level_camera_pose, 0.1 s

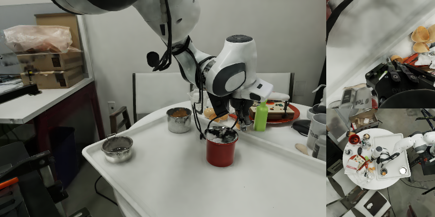R 268 383 692, 20 94 28, -4 -28 96, 9. Camera 403, -2 39 92, 100 6 0
R567596423520594528496472596009

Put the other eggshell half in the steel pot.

R564595425520594527496473596009
